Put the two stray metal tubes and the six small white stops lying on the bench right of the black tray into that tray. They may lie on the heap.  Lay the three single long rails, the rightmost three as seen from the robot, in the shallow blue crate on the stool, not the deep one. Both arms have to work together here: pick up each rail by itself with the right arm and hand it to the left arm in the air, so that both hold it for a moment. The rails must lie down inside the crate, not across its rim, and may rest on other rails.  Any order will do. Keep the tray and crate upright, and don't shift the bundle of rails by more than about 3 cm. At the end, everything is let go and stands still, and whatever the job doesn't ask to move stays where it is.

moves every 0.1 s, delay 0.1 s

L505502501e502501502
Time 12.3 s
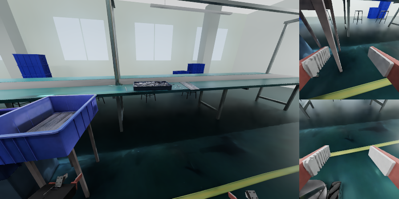C521 R605643317503561579600498498071e616626193 L402641338500535594600498501070e403632199 E500521

L519508503497502500500e508504506
R501498501 L534510506495503500500e516508513
R501498501 L547507509496503500500e523510518
L553501510497503501500e526510521
L555493510498503501500e527509523
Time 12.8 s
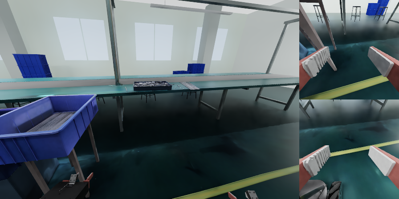C521 R605643317503561579600498498071e616626193 L421644342503540591600498497070e411635205 E500521

L551486509499503501500e525506522
L538484507500502502500e520504518
L523488503e512502510
L510496500e503500502
L503501499
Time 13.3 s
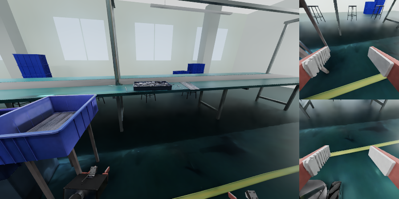C521 R605643317503561579600498498071e616626194 L438638345505541591600499495070e421638214 E500521

L501502499
L501501499
L501501499
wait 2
R501497505498500500500 L501499500500501500460
R502494510496500500500 L501498500500501500460
R502492513496500500500 L500498500500500500470
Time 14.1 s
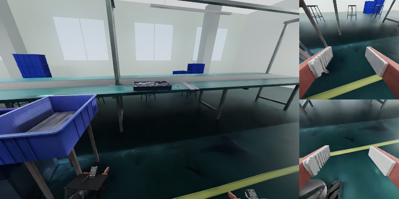C521 R606643318503563577600498498071e617629201 L438638345505541591600500494048e420638214 E500521

R502492513496500500500 L500498500500500500482
R502492513496500500500 L500498500500500500493
R502492513496500501500 L500497500
R502492513496500501500 L500497500
R502494509 L500498500
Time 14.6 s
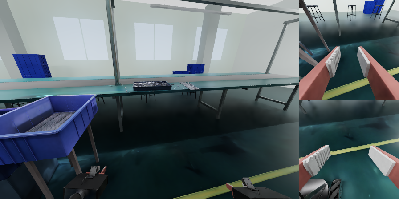C521 R607639325502570572600498498071e619636223 L438637345505541591600500495031e421638215 E500521

R502493509498500500500 L500498500
R502493511496500500500 L500497500e494501502
R502492513496500500500 L500497500e494501502
R502491514496500500500 L500498500
R502492513496500500500 L500498500
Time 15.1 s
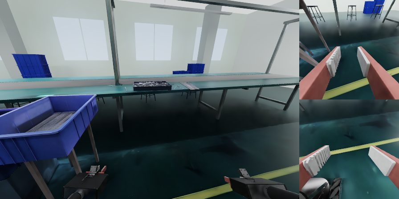C521 R608636331502575567600499499071e620637241 L438636344505541591600500495030e420639215 E500521

R502492512496500500500 L500497500
R502492512496500501500 L500497500
R502494509497500500500 L500498500
R502494509497500500500 L500498500
R502493511496500500500 L500498500
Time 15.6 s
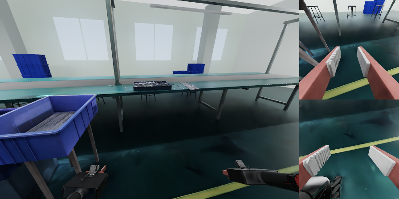C521 R609632336501579561600499499071e621633258 L438635344505541591600500495030e420639216 E500521

R502492513496500500500 L500497500
R502492512496500500500 L500497500
R502492512496500500500 L500497500e494501502
R502492512496500500500 L500497500e493501502
R502492512496500501500 L500497500
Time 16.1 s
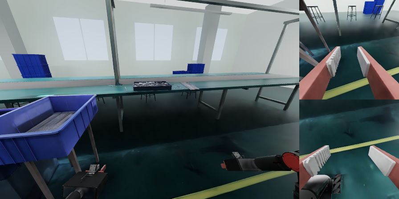C521 R610629342501584554600499499071e621628271 L438634344505541591600500495030e419639217 E500521

R502495509497500500500
R502494509497500500500 L501498500
R502494510496500500500 L500497500
R502493512496500500500 L500497500
R502492512496500500500 L500498500
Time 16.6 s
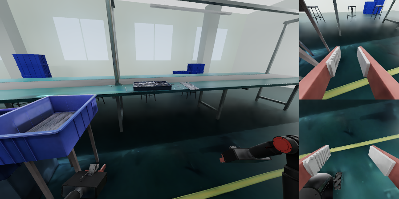C521 R611626348501588548600500499071e621622281 L438633344505541591600500495030e419639218 E500521

R502492512496500500500 L500498500
R502493512495500501500 L500497500
R502493511496500501500 L500497500e494501502
R501494508497500500500 L500498500e493501502
R501494509497500500500 L500498501501501500500
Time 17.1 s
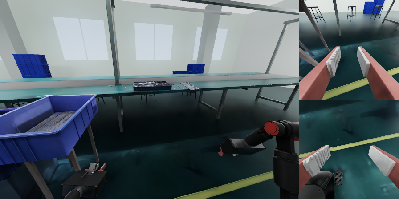C521 R613622354500591541600500498071e621614290 L438632344505541591600500495030e418640219 E500521

R502493511496500500500 L500497500
R502493511496500500500 L501497500
R502492512496500500500 L500498500
R502492512496499500500 L500498500
R502493512496499500500 L500497500
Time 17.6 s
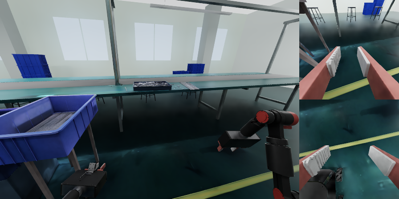C521 R614619360500594534600500499071e621607297 L438631344506541591600499494030e418640220 E500521

R502493512495500500500 L500497500
R501494508497500500500
R500486504498500500500 L500487500
R500477503 L500476500498500500500
R500473503498500500500 L501473501
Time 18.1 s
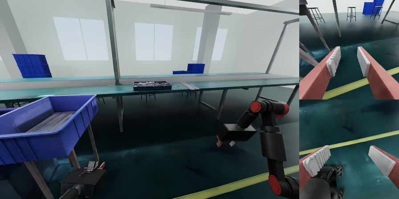C521 R614612364500596528600500499071e617598303 L438625344506542591600500494030e420640224 E500521

R500473502 L501471501499501500500e517500533
R500474502498500500500e445480516 L500472500498501500500
R496477501499501501500e461476508 L500472500
R497484501498501501500 L501482500
R499483502497500500500 L501483500499501500500
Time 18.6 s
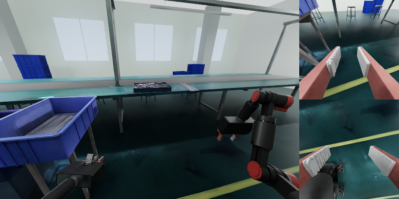C521 R610608369499597525600501500071e601594313 L434619349506543590600499494030e423642239 E500521

R500478502500500500500 L500476500498501500500
R500483502498500500500 L500482501
R500482502497500500500 L500482500499500500500
R500477501 L501476499498500501500e509474505
R500483501498500500500 L501482500
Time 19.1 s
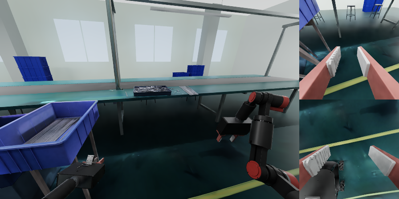C521 R611608368500597523600501500071e601592312 L435619346505547588600500494030e424640236 E500521

R500482502497500500500 L500482500499501500500
R500477501500500500500 L500476500
R500483502498500500500 L500483501
R500483503497500500500 L500483500498500500500
R500478501 L501476499e508474507
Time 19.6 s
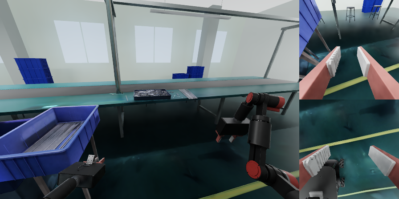C521 R610611372500598520600500500071e600591315 L434622350506549587600500493030e423640240 E500521

R500483501498500500500 L501482500
R500482502497500500500 L500483500499501500500
R500477501500500500500 L500476499
R500483502498500500500 L500482500
R500483502497500500500 L500482500498500500500
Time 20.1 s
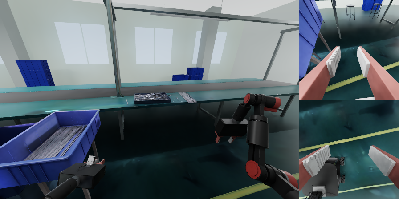C521 R610614370500599517600500500071e599592312 L434623347507549587600500492030e424640237 E500521

R499477501500500500500 L501475500
R499483502498500500500 L501482501
R500483502497500500500 L500483500499501500500
R500477501 L500475499
R500483502498500500500 L501482500
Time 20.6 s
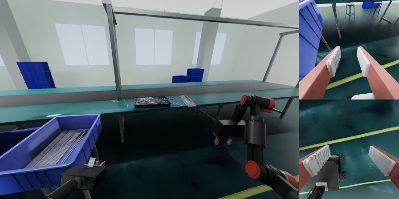C520 R607612373500599514600500500071e596588315 L431622349507552585600500492030e420636239 E500521

R500482502497500500500 L500483500498501500500
R500477501500500500500 L500477499497501501500
R500484502498500500500 L500482501
R500483502497500500500 L500482500
R499477501500500500500 L500475499498500500500
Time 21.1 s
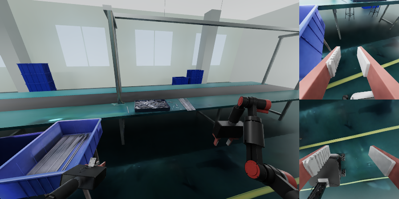C521 R612618372500599511600500499071e601589313 L436627348507554584600500491030e424638238 E500521

R500483502498500500500 L501482500
R500482502497500500500 L501482501
R500476500500500500500 L500476499499501500500
R500484501498500500500 L500483500
R500483502497500500500 L500482500499501500500
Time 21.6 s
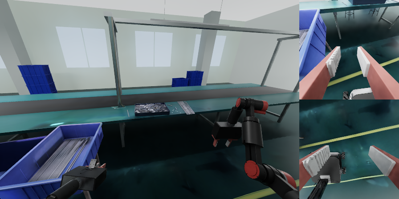C521 R607625375500600509600500500071e595594315 L431633350508555583600499491030e419643239 E500521

R500477501500500500500 L500475499498501500500
R500483502498500500500 L500482500
R500482503496500500500 L501482500499500500500
R499477501500500500500 L501476499498500501500
R500483502497500501500 L501482501e492475499
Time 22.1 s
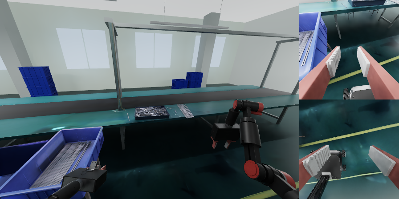C521 R612625376500600507600500500071e600591315 L436633349507558581600500491030e424640238 E500521

R500482503496500501500 L500482501499501500500e491476499
R500477501500500500500 L500476499
R500483502497500500500 L500482500
R500483502498500500500 L500483500498500500500
R500486502497500500500 L500487499
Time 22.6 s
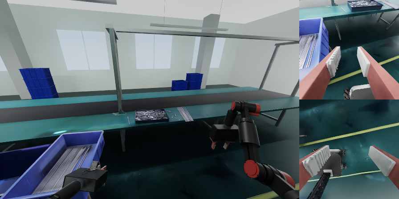C521 R610630375499600504600501499071e598592315 L434638350509561579599500490030e419641239 E500521

R500483502496500500500 L500482500
R500477501500500500500 L500476499498501500500
R500483502497500500500 L500482500
R500483501498500500500 L501482500
R500486502497500500500 L501487500
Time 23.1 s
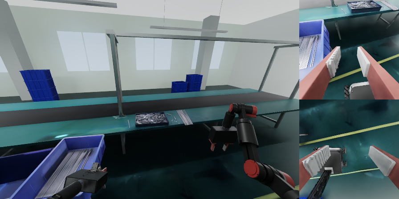C521 R608634375499600501600501499071e596592314 L432641349509562578599500489030e416642238 E500521

R500494502 L500495500
R500498501
Re500502500 Le499502505
Re499505500 Le500506508
Re499505500 Le501505507
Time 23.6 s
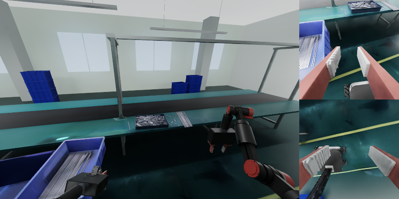C521 R611639371499600500600501499071e599593310 L435647345509561578599499489030e417643230 E500521

Re500505500 Le502505506
Re500505500 Le502505506
B504497503
B508495505
B512492507
B515490508
B516489508
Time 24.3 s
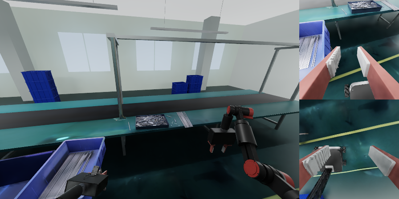C521 R611639373499600500600501499071e599593311 L436647345509561578599499489030e417643231 E500521

B516489508
B516489508
B516489508
B516489508
B516489508
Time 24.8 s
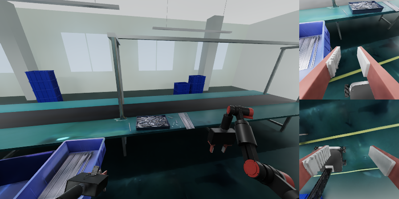C521 R610640378499600500600501500071e598594316 L434647349508561578600499490030e417643234 E500521

B516490508
B516490508
B516490508
B516489508
B516489508
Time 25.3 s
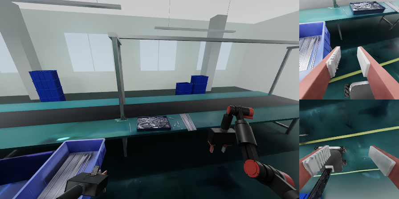C521 R610639376499600500600501500071e598593314 L434646347508561578599499490030e417642233 E500521

B516489508
B516489507
B516489507
B516489508
B516489508
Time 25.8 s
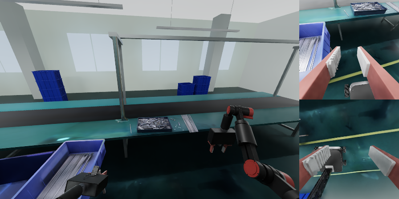C521 R609640376499600500600501499071e597594314 L433648349509561578599499489030e414644235 E500521

B516489508
B516489508
B516489508
B516489508
B516489508
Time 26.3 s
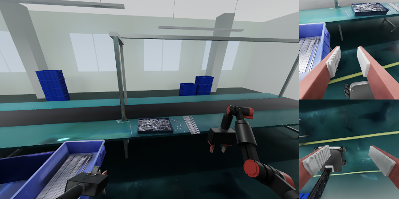C522 R607639377499600500600501500071e595593315 L431647349509561578599499489030e413643235 E500521

B516489508
B516489508
B516490508
B516490508
B516490508
